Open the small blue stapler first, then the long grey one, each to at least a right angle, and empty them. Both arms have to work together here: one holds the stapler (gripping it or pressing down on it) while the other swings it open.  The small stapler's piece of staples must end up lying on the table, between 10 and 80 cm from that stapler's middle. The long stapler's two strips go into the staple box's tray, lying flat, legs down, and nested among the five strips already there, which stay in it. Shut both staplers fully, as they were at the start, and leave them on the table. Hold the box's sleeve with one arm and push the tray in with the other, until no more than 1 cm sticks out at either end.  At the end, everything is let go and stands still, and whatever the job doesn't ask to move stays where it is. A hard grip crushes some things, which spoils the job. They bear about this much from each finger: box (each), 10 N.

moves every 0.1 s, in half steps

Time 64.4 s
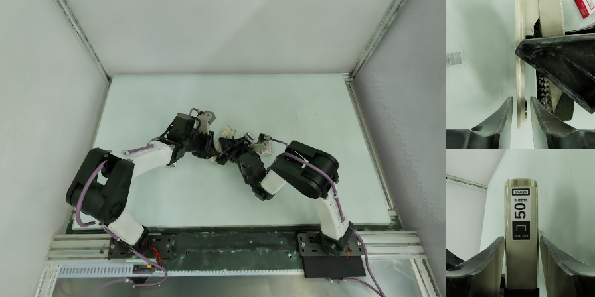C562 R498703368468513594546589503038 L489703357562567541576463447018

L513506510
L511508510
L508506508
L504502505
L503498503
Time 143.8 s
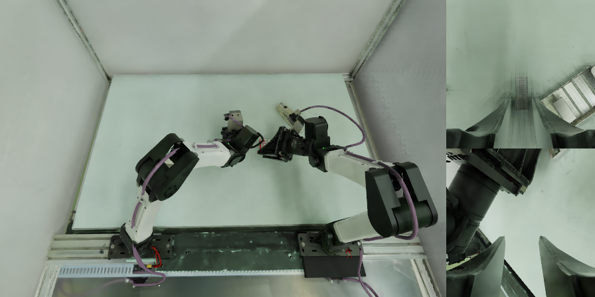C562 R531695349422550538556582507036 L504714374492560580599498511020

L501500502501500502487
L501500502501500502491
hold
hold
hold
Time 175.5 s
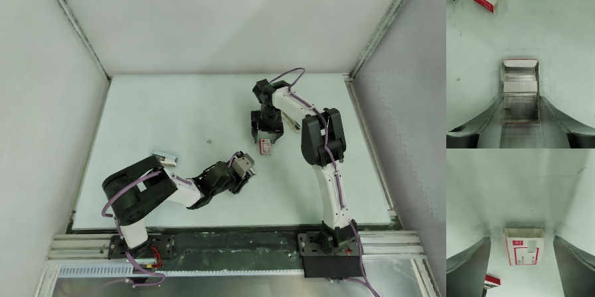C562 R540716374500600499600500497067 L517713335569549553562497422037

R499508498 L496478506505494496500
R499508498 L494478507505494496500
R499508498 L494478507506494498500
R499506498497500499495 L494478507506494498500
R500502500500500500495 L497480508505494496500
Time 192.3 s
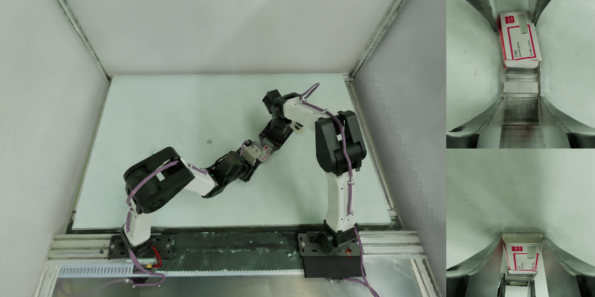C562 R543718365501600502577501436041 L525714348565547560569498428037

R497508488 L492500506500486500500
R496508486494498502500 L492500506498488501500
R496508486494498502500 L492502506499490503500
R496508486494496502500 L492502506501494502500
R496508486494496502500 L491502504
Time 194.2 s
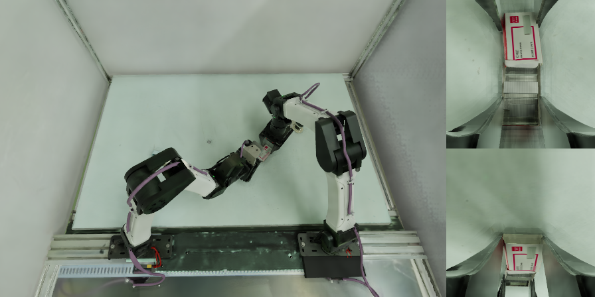C562 R543718365501600502576501435041 L525714349562547563573497431037

R498508486494496502500 L496502502
R498508486494496502500 L496502502
R498508486494496502500
R498508486494496502500
R498508486494496502500
R498508486494496502500
R498508486494496502500 L499500503
R498508486494496502500 L502500506
R498508486494496502500 L505500507
R498508486494496502500 L508500509498498501500
R498508486494496502500 L511500510
R498508486494496502500 L513498514
R498508486494494502500 L515498515498496501500
R498508486494494502500 L517498514499494498500
R497508484494494502500 L520498515499492498500
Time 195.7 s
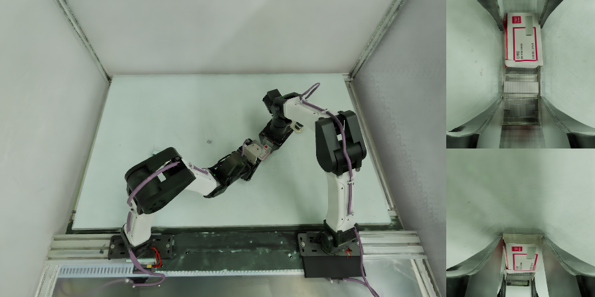C562 R543718366500600503575501434041 L525714350560548564574498433037

R497508482494494501500 L522496515499492498500
R498508479492492501500 L528496519
R500508476491492500500 L532498519
R500508474489492500500 L537496521
R501510473489492500500 L540496522
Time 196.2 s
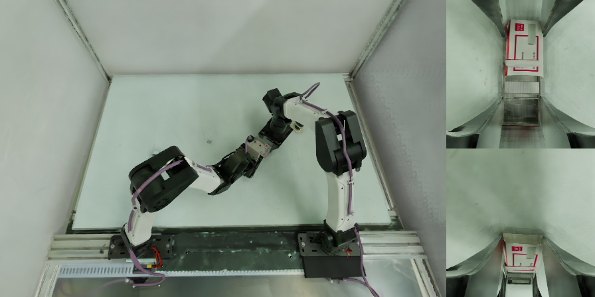C562 R542718367500600505575503434041 L526714353556548567577498436037

R501510471489492500500 L534496514
R501510471489494500500 L529496507
R502510469487494499500 L525498502500506496511
R502510469487494499500 L523496503500506496511
R502510469487494499500 L524498500500506496509
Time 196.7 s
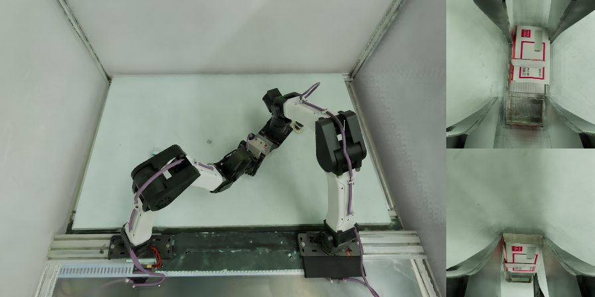C562 R542718367500600505575504434041 L526714355554548569579500439048

R502510469487494499500 L530498494499510494500
R502510469487494499500 L532498493499510494500
R502510469487494499500 L532498493499510494500
R502510469487494499500 L522498480499510494500
R502510469487494499500 L512498467501510493500
R502510469487494499500 L502498455503510492500
R502510469487494499500 L499496448503512492500
R502510469487494499500 L502494449502512495500
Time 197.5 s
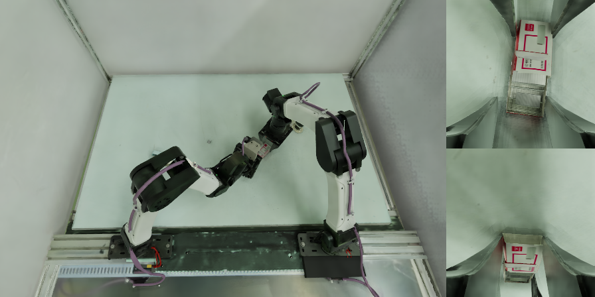C562 R542718367500600505575504434041 L523714353554544571580498440049

R502510469487494499500 L506494449501514497500
R502510469487494499508 L512494451499514498500
R502510469487492499500 L514494452499516498500
R502510469487492499500 L516494452499516498500
R502510469487492499500 L519496453498518496500
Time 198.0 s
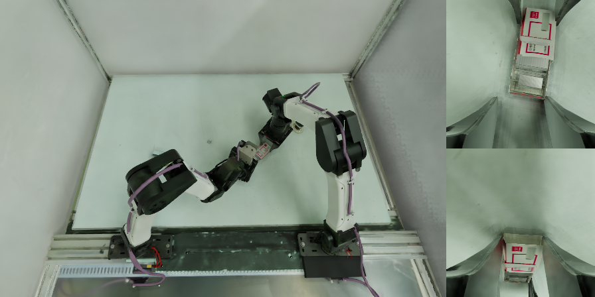C562 R542718367500600505575504434042 L520714350553543573581499442049

R502510469487494499500 L522496456499518498495
R502510469487494499500 L528498459497520497495
R502510469487494499500 L537498460497522497495
R502510469487494499500 L539498459495522498495
R502510469487494499500 L539498459495522498495
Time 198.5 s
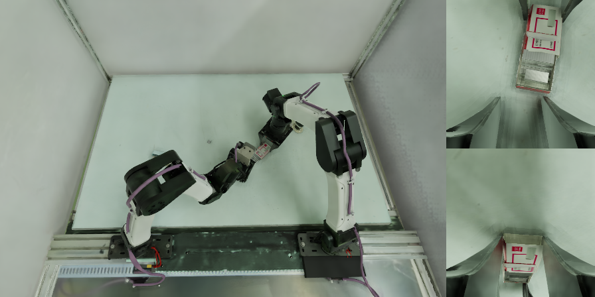C562 R542718367500600505575504434042 L518714350551542575582500443042

R502510469487494499500 L539498459495522498495
R502510469487494499500 L535498465497522497495
R502510469487494499500 L534496468496520495495
R502510469487494499500 L531496471496518495495
R502510469487494499500 L526498475494516496495
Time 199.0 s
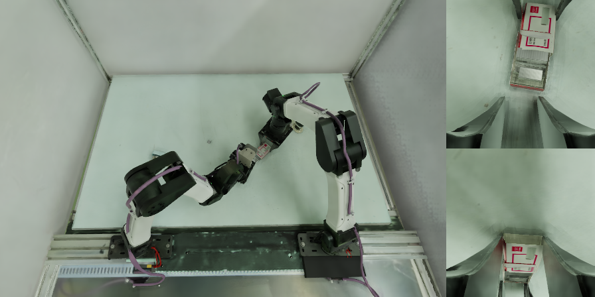C562 R542718367500600505575504434042 L519714348552543574581501442033

R502510469487494499500 L524498479496516495495
R502510469487494499500 L520498485496512495495
R502510469487494499500 L517498488496510495495
R502510469487494499500 L516498491498508494495
R502510469487494499500 L512496493498506494500
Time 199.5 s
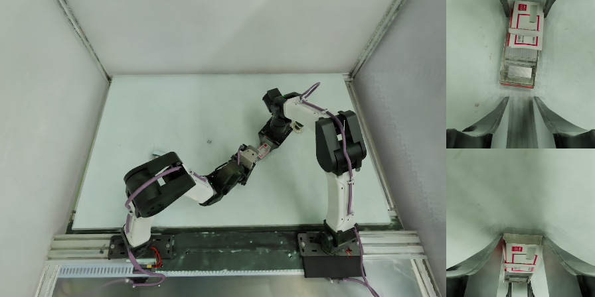C562 R542718367500600505575504434042 L521714347556544571579500438024

R502510469487494499500 L511496495498504496500
R502510469487494499500 L509498496
R502510469487494499500 L506496499
R502510469487494499500 L506496499
R502510469487494499500 L510498502
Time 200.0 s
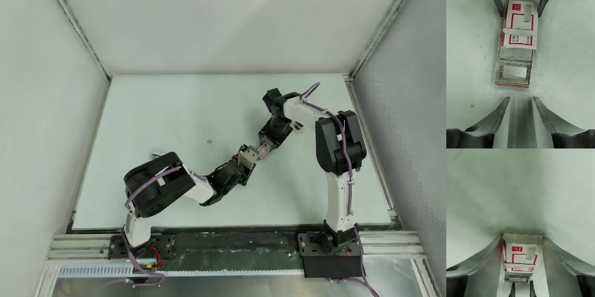C562 R542718367500600505575504434042 L521714346557544569577499437023

R502510469487494499500 L513500505
R502510469487494499500 L513500505
R502510469487494499500 L509500507
R502510469487494499500 L505500511
R502510469487494499500 L502500514
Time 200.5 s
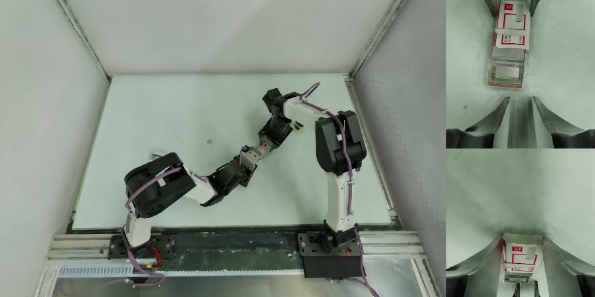C562 R542718367500600505575504434042 L523714345559544568576499435023

R502510469487494499500 L502500514
R502510469487494499500 L502500514
R502510469487494499500 L501500513
R502510469487494499500 L499500513501494497500
R502510469487494499500 L497500512
R502510469487494499500 L497500512
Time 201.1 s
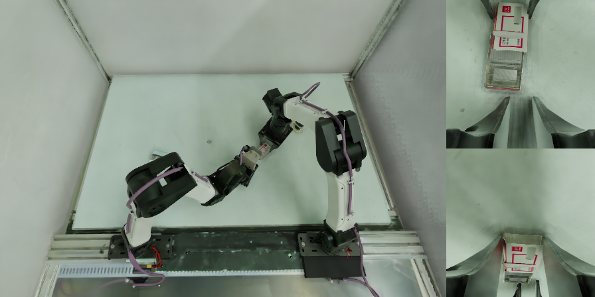C562 R542718367500600505575504434042 L524714345559544568576498435023

R502510469487494499500 L496500511
R502510469487494499500 L496500511
R502510469487494499500 L493500509
R502510469487494499500 L493500509
R502510469487494499500 L492500508
R502510469487494499500 L494500507
R502510469487494499500 L497500503
R502510469487494499500
R501510473489494500500 L492498508503504501500
R501510478491496500500 L490496511503506501500
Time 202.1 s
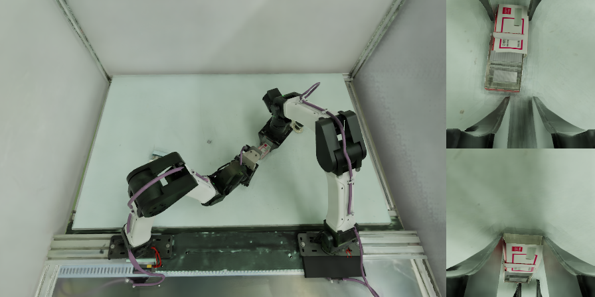C562 R542718367500600505575504434042 L524714345559543568576497435023

R501510482494496501500 L487496514503510501500
R500510485496498500500 L482496519503510501500
R500510489498498501500 L480496519503510501500
R501510493500500500500 L479498518503510503500
R499510494 L480498513503508503500
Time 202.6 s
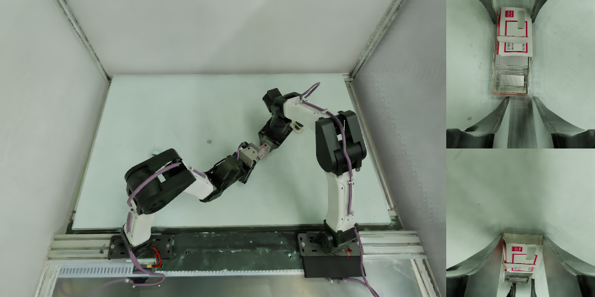C562 R542718367500600505575504434042 L523714348563544564573496431023

R499510494 L482498510503506503500
R501510493 L485498506503504503500
R501510493 L485498505
R499510494 L485498505
R499510494 L483498507
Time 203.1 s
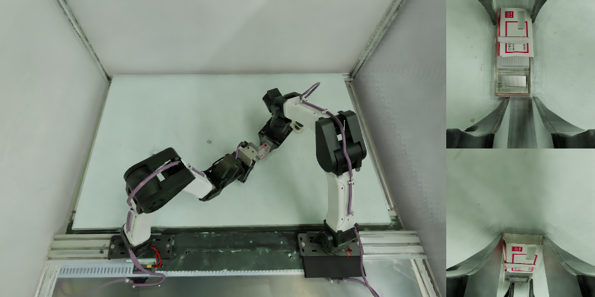C562 R542718367500600505575504434042 L523714348565543563571496430023

R499510494 L485498505
R501510493 L486498504
R501510493 L490498502
R499510494 L494498502
R499510494 L496498502
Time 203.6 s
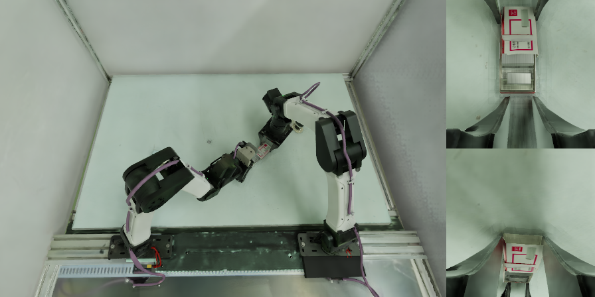C562 R542718367500600505575504434042 L521714348565543563571498429023

R501510493
R499510494
R499510494
R499510494
R501510493
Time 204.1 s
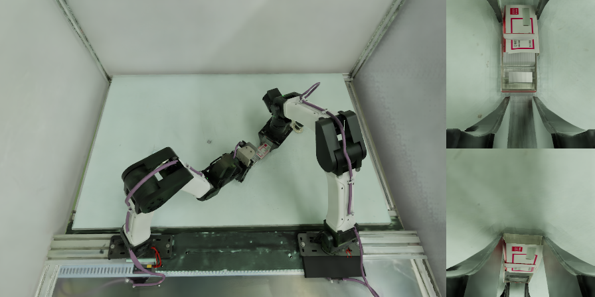C562 R542718367500600505575504434042 L521714349564544563571498429023

R499510494
R501510493 L503498503
R499510494 L508500508
R499510494 L509500511
R499510494 L513500514
R501510493 L517500519
R501510493 L523500523
R499510494 L528500525
R499510494 L533498525
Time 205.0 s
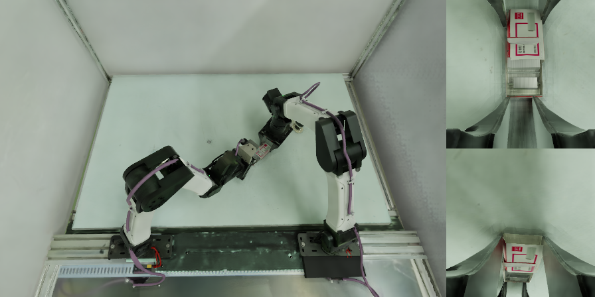C562 R542718367500600505575504434042 L522714351563545564572498431023

R499510494 L534498524
R501510493 L534498524
R501510493 L534498522
R501510493 L533498521
R499510494 L531498517502502495500
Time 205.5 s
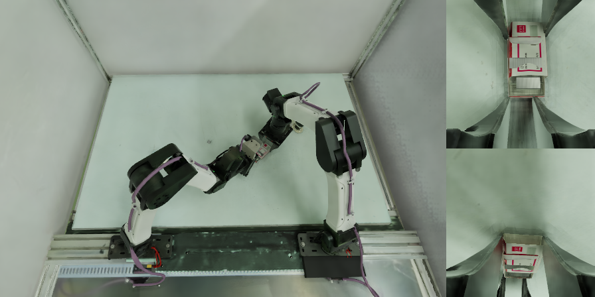C562 R542718367500600505575504434042 L525714354562545564573498431023

R499510494 L531498517502504495500
R499510494 L531498517502504495500
R501510493 L531496517502504495500
R501510493 L527498512502504495500
R499510494 L524498509504504494500
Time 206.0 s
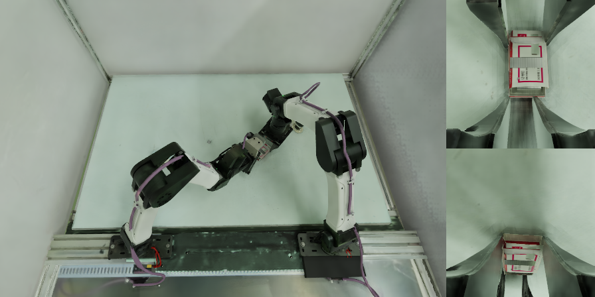C562 R542718367500600505575504434042 L527714356561546564573499432023

R499510494 L520498506504504494500
R499510494 L520498506504504494500
R501510493 L520498506504504494500
R501510493 L520498506504504494500
R499510494 L519498505502504495500
R499510494 L513498501
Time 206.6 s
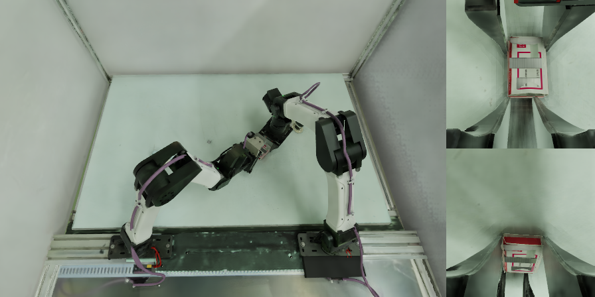C562 R542718367500600505575504434042 L528714358562544565573498432023

R501510493 L508498499
R501510493 L508498499
R499510494 L508498499
R499510494 L506498499
R501510493 L506498498
R501510493 L506498498
R501510493 L506498498
R499510494 L504498498
R499510494 L503498497
R499510494 L503498497
R499510494 L503498497
R501510493 L503498497
R501510493 L503498497
R501510493 L503498497
R501510493 L504498498
R499510494
R501504493 L488488483
R501498493 L476478469
R501498493 L467460460
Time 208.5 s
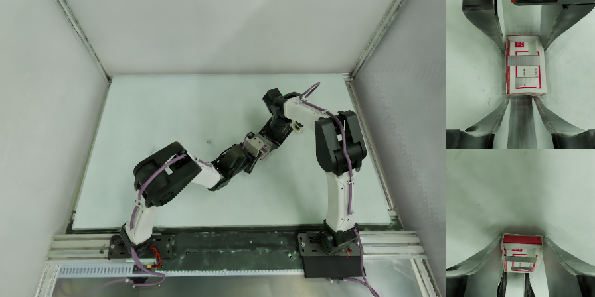C562 R542718367500600505575504434042 L527714356563544564572498431023

R499498494 L460442458
R499498494 L463426466
R501498493 L471408469507496495500
R499498494500500500527 L482420479508496492527
R501498493500500500527 L489442490508496494527
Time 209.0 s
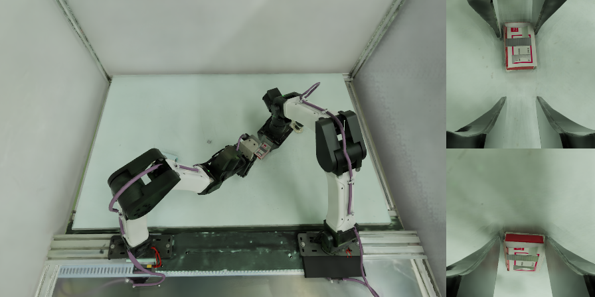C562 R541717369498600507575506434057 L522705350564546562571498429040

R504498489497498499520 L491466500507494495519
R515502478493498494500 L489478500506494498500
R516502476491498493500 L492474501507494495500
R516502478493498494500 L494472502507494495500
R516502478492498492500 L497470503508494492500
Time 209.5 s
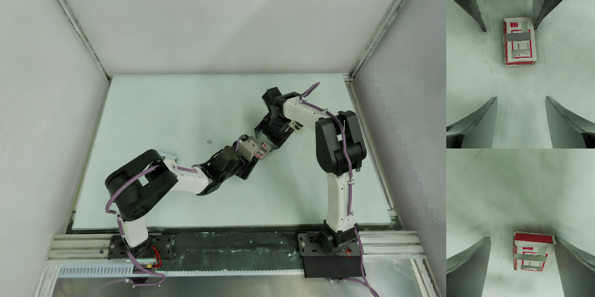C562 R540717369497600509574508434067 L521706348563548561570498429050

R516502476491498493500 L501466506508494492500
R516502478491498495500 L501474508506496493500
R516490476493498494500 L501484508505496496500
R516478476492498492500 L502494506
R516458476491498493500 L502498504
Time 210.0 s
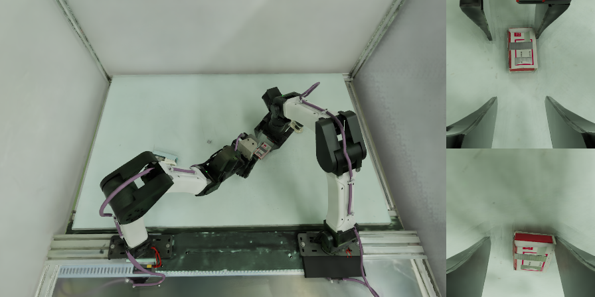C562 R540717369497600509574508434067 L521702349563544564572499431050

R516444476491498493500
R514432477493498494500
R508434477493498499500
R507432475492498501500 L502504499
R504428474493498503500 L500504500
